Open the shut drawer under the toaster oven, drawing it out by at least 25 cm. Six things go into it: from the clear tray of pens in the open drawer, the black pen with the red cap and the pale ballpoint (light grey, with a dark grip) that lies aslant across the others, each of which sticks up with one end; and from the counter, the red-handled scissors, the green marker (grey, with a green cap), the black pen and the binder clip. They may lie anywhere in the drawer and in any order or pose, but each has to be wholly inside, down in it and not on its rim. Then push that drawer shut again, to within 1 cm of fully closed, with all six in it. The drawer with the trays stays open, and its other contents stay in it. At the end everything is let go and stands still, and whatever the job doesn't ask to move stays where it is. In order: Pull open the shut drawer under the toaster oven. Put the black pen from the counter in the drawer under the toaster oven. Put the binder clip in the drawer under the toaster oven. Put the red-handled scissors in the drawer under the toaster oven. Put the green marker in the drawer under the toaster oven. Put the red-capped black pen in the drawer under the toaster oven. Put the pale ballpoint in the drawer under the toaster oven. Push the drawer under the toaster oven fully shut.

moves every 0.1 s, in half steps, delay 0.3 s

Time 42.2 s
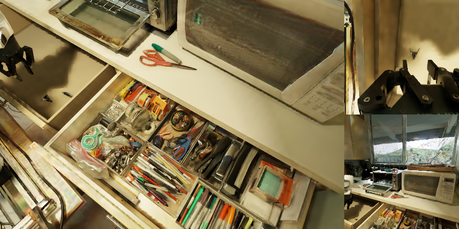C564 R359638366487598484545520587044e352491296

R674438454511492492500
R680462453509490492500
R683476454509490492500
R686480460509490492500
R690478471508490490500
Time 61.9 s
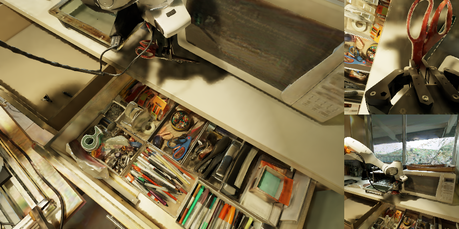C564 R496607356510598515522483596017e385502302

R293502461487512507490
R295500475489512504490
R300500498488514502490
R307500513488514502490
R313502532488514500490
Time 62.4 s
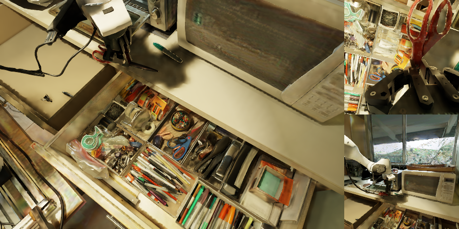C564 R461607348503600506528494596017e366492288

R321504543488514502490
R329504556486514503490
R337504564486514503490
R343506571486514503490
R342506578487514505490
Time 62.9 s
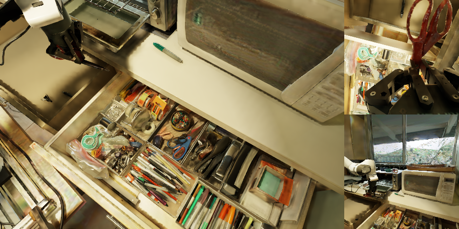C564 R424609355500600500533500594017e352489279

R341508582487516505490
R341508586487516507490
R342510590487516507490
R343512596485516507490
R347526601485516509490
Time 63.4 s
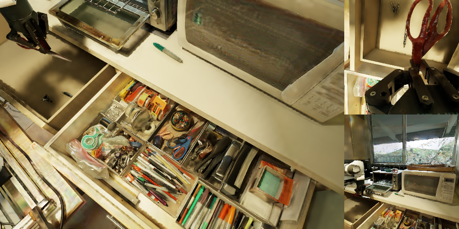C564 R392612369499600493538507592017e348489280

R347540605483516509490
R364578596483514509490
R379612589485514509490
R415650574489512508490
R443676564493510505490
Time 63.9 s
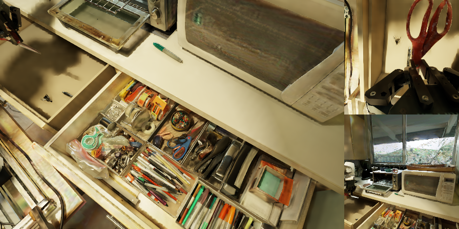C564 R362617382496599487542514589017e349490291

R473692548494508503490
R488700541496506501490
R497692535496506501490
R499686535
R499654535
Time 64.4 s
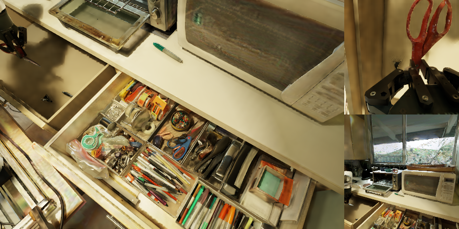C564 R351642388492598484545518588017e356497312

R499628535
R500592533
R502566532
R502542530
R503526528
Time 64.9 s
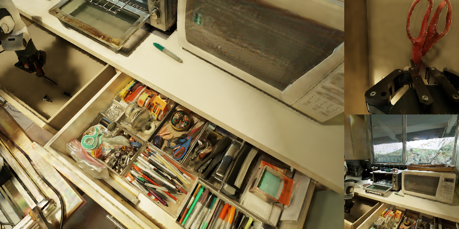C564 R350672388490598482545521587017e363512333

R503518524
R504514522
R504514520
R501514516
R500512510
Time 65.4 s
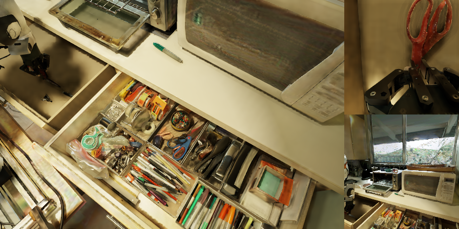C564 R350676390490598482545520587017e363516337

R501508506
hold
hold
R501500496
R501500494
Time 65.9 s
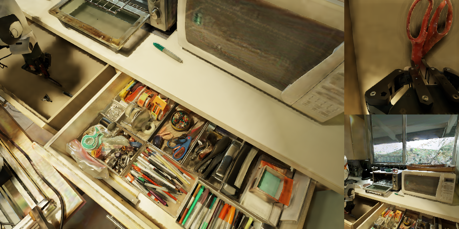C564 R350677393491598483547519586017e363517338

R501500494
R501500494
R501500494
R501500494
R501500494
R501500494
R501500494
R499500496
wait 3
R500498498500498500517
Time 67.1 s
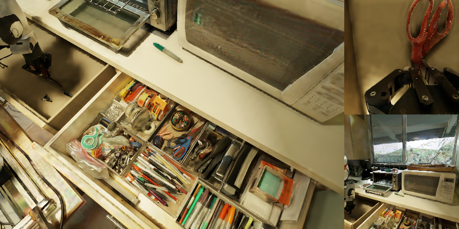C564 R351678392491598482547520586017e363518339

R500498498500498500517
R500480500500500500517
R498460502502500500509
R499416504
R499372504
R496326503
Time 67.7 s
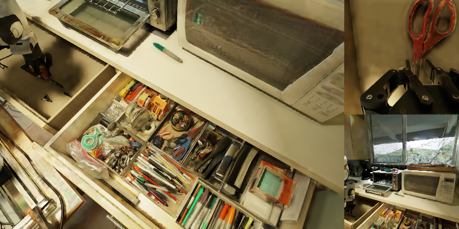C564 R351678391492598481546521586034e362516337

R497298496
R509286486
R522286475
R552304455507500503500
R578324442510502500500
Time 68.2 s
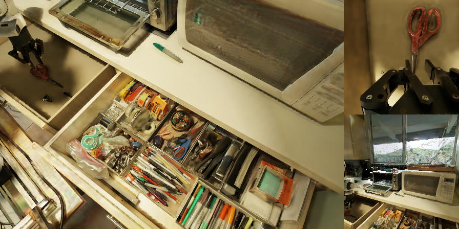C564 R351653394493598480547521586034e359505324

R609364424516504499500
R631396411518504497500
R644428403520506496500
R650448400520506496500
R650458403521504494500
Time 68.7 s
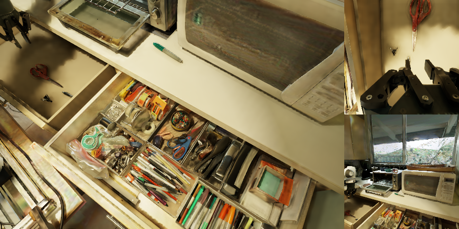C564 R365624387495599484549517585034e354492301

R654464411523504491500
R657466414522502490500
R657466416522502490500
R660464420522502490500
R662464424522504490500
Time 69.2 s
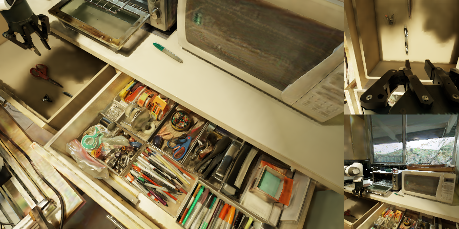C564 R398616367498600493555507583034e351489283

R669466438522504488500
R674468452522504486500
R684470482522502486500
R693474507520504486500
R696484543520504488500
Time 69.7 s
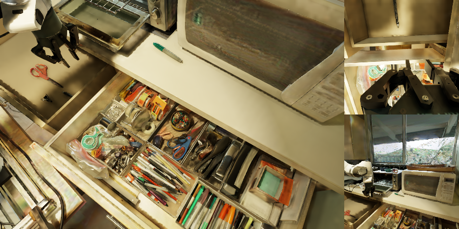C564 R429611352502600504560495580034e353489278

R699494571520506488500
R694502599518504488500
R690508618516504489500
R682516630516504489500
R677522637516504489500
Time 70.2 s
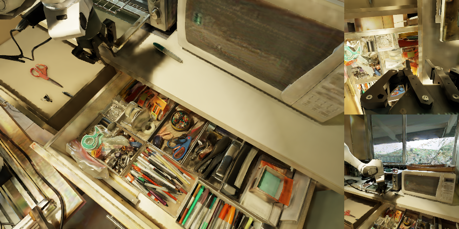C564 R460607355510598515563482575034e364491287

R650540620515504491500
R624558604511502492500
R588558575509500494500
R564550555507498495500
R546526536507498497500
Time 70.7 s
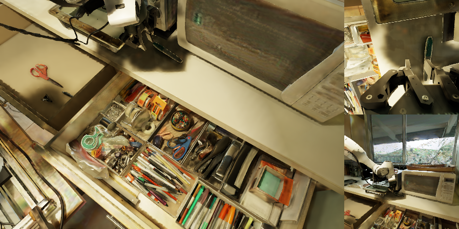C564 R485612374515597521565474571034e381500304

R534504526509498496500
R527490521509498496500
R522484518509498496500
R520486517507498497500
R518488517507498497500
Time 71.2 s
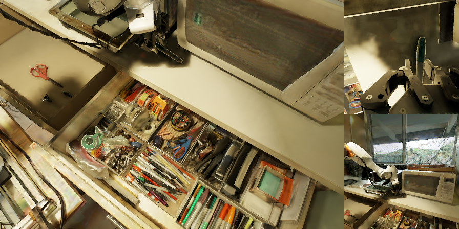C564 R491620378516597521565474571034e388507311

R515492513506498497500
R512496508
R507500505
R502502502
hold
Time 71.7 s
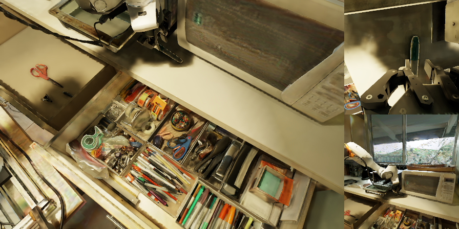C564 R493618380517596524565471571034e388507311

hold
hold
hold
R502504500498500498500
R504510497495500497500
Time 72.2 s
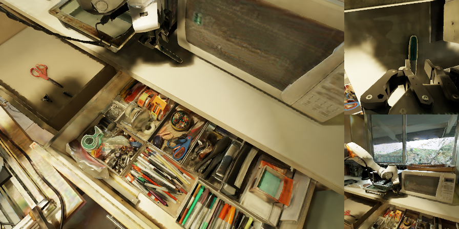C564 R494618381517596524564471571034e389508312

R506516497493500497500
R506520499491500498500
R506520499493500497500
R506518501493500497500
R506516501495500497500
R505516503
R505514503
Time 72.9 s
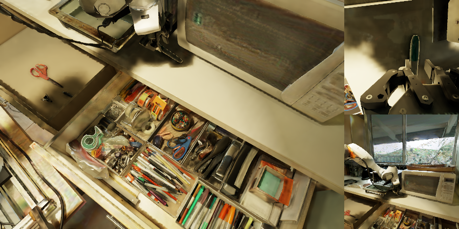C564 R494621380517596523564471571034e390509313

R503516504
R503516506
R503514506
R503514506
R503510504
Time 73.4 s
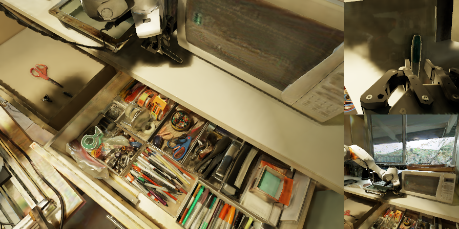C564 R495624381518596522564471572034e391511314

R502506502
hold
hold
hold
hold
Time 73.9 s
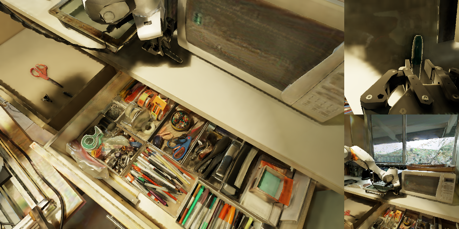C564 R495626381518596522564472572034e392512314

hold
hold
hold
R502500498498502500466
R500500498498502500466
R498500500500502500470
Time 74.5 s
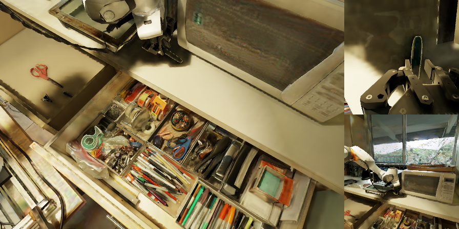C564 R495626381518596522563472572034e392512315

R498500500500502500479
R498500500500500500481
R500500500500500500481
R500500498500500500481
hold
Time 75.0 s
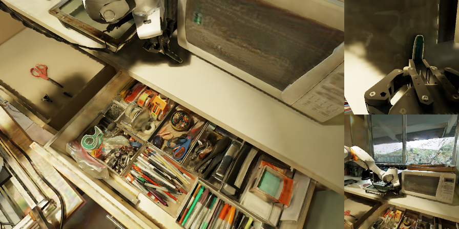C564 R495626381519596521564472572019e392512315

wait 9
R495484497
R493468493
R484430483
R473396475
R445376448499498504490
R420368422496498509490
R390398385492494514490
R367430361489492516490
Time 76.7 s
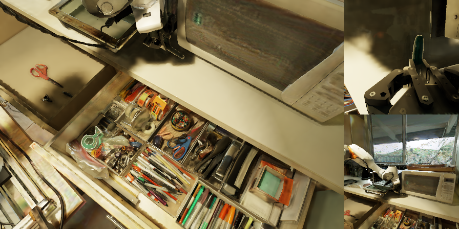C564 R496616380521596521563471572019e388507311

R347464351487490519490
R333482353485488519490
R315492375485486519490
R302494396483484520490
R292496435483486520490
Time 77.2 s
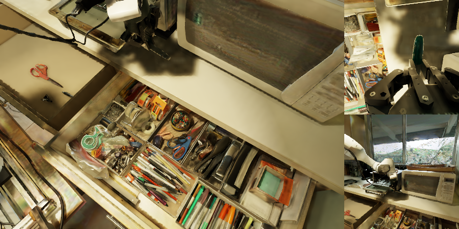C564 R480603358513598513563481576019e374495296

R286498466485486519490
R288502509485486517490
R295504534485488515490
R307508556484488513490
R320510568484490513490
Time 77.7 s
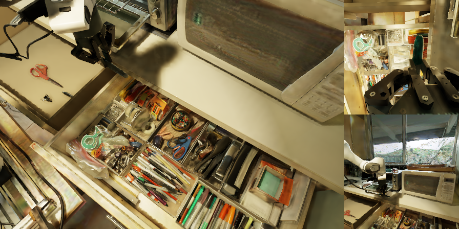C564 R450604346501600503558496582019e360489283

R329518574484490513490
R336526577485492515490
R347556575485492517490
R361584570485492519490
R393624556489496514490
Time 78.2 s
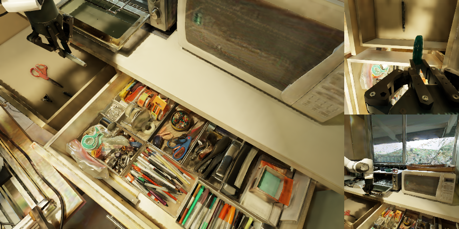C564 R413608361494599492550510586019e353489282

R422654548494500511490
R454676533497502507490
R473688518497502507490
R485690509499502506490
R491690506
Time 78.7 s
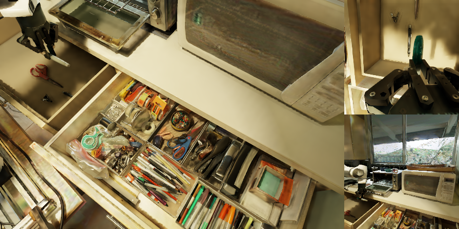C564 R394629371489598486546518587019e359492296

R493680505
R495668507
R500634512
R503606516
R505572517
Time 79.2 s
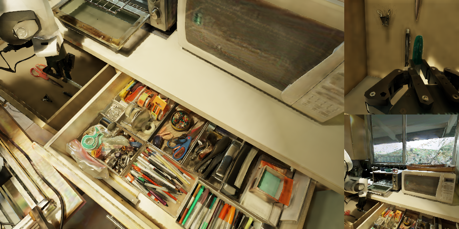C564 R391663371487598485546519587019e371503318

R505550515
R505526513
R504512511
R502502510
R502500508
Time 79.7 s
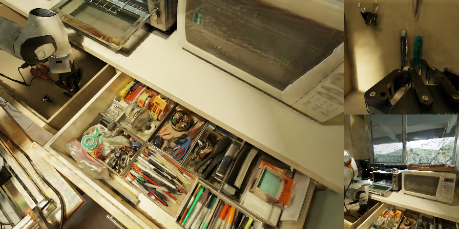C564 R391678371486598485547520586019e377513329

R501500506
R501500506
R501500504
hold
hold
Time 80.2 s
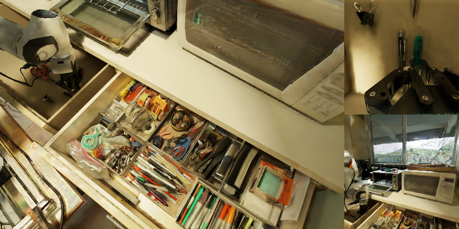C564 R392678372486598485547520586019e377514330

hold
hold
R500500500500500500514
R500500500500500500513
R500480500500500500513
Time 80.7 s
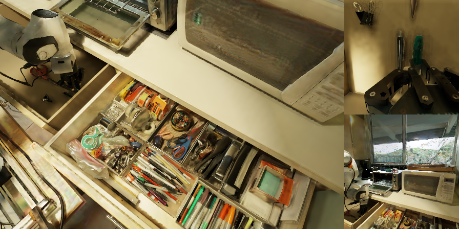C564 R392678372486598485546520587019e377514330

R500460500500500500505
R500416500
R497374496
R496328491
R494298481
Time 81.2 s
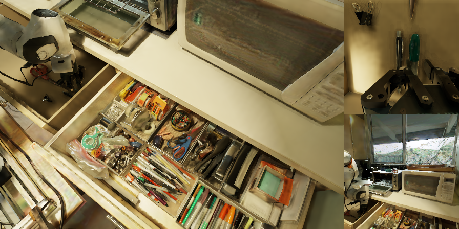C564 R392677373486598486546519587032e375511327

R503286461
R513286442
R540312413500502500500
R566336389502504500500
R594384364506504499500
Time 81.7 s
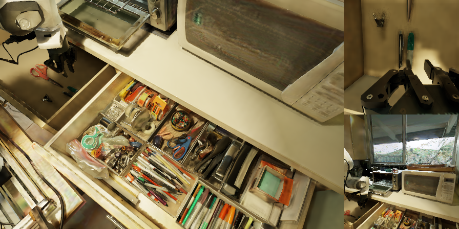C564 R395645376486598486546519587032e367499310

R613422348506504497500
R621460338506504497500
R623482335504504497500
R622494340504502497500
R623498346504502497500
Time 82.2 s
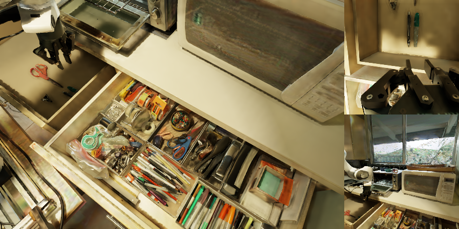C564 R414623357486599491548515586032e360490290

R624500352505502495500
R627502355505502495500
R633502358503502495500
R640504361503502495500
R643510364
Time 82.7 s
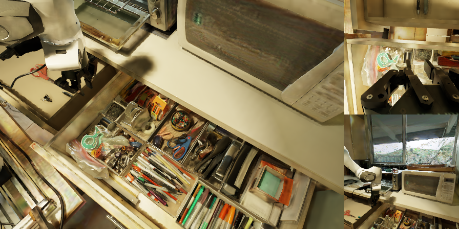C564 R438623329485599497551510585032e363490283

R643514366504502497500
R644528370
R644540370504504499500
R639566375504504501500
R633590378504504501500
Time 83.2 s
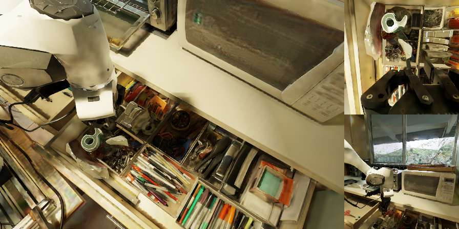C564 R462623304488599502553504585032e373493284

R614624394504504501500
R599648409504504501500
R566652442
R543646467
R524614487
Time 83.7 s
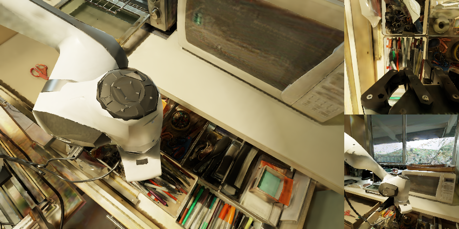C564 R484637283490599508555499583032e392503290

R516582497
R512542498
R509516496
R509502494
R507498495
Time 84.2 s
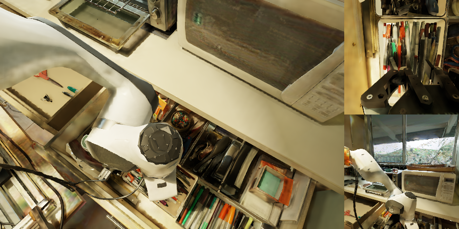C564 R488659279488599507555501584032e407515293

R505500495
R501500496
R501500494
R499500496
hold
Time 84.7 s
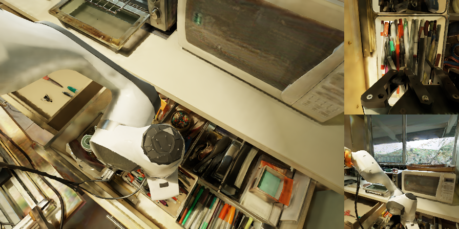C564 R489659279488599508555500583032e408517293

hold
hold
hold
R498496498
R498496498
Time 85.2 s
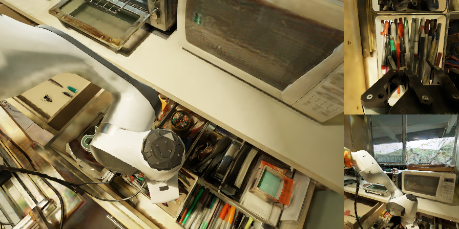C564 R489659279489599509556499583032e408517292

R498496498
R498496498
R498498498
hold
hold
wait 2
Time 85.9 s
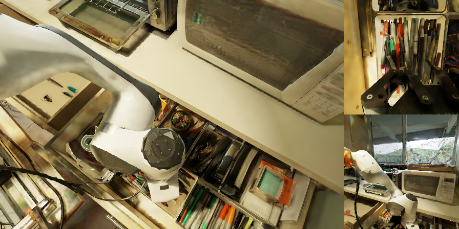C564 R489659279489599508556499583032e409517292

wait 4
R502508498
R506518497
R504526499
R504536499
R504542501
R505546503
R507542505
R509538506
R511528506
R513522506
R515518505
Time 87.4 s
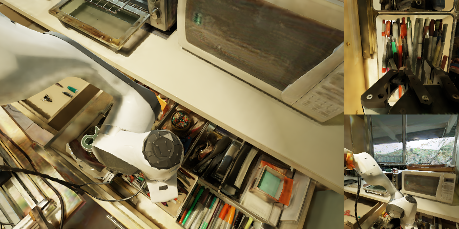C564 R488664278488599507555501583032e410519293

R515516505
R515516505
R513514504
R513512502
R508508500
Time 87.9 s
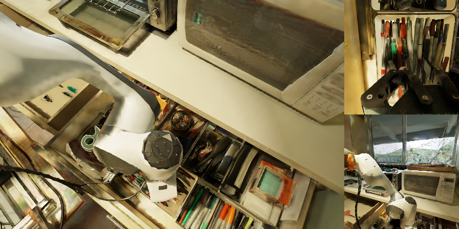C564 R488665279488599507556501583032e411520293

R506504501
hold
hold
R498496500
R496496501
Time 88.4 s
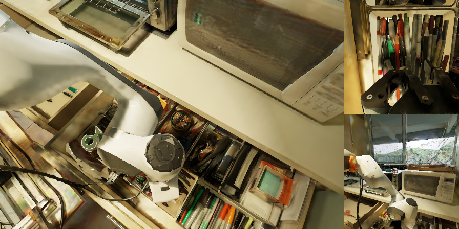C564 R489667279489599508556500583032e412521292

R496496501
R496496501
R496496501
R496496501
R496496501
R496496501
R496498501
R496496501
R496498501
R496498501
R496498501
R496498501
R496496501500500500468
R496498499500500500468
R496498499500500500472
R496498499500500500481
R498500500500500500491
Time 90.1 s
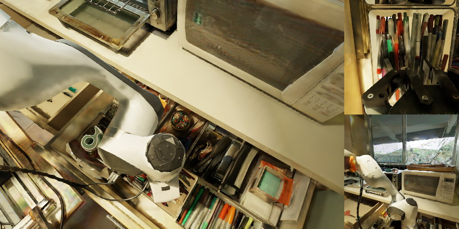C564 R490667279489599508556499583023e412521292

R500500500500500500492
R500500500500500500492
R500500500500500500492
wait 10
R500484500
R498466500498498500492
R496426503496498499492
R491392504494498499492
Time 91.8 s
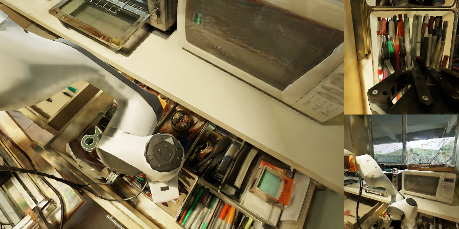C564 R489667279489599508556499583008e411520292

R483352507490498500492
R474324511490498500492
R454316523488500500492
R435318533488500500492
R404344553488500500492
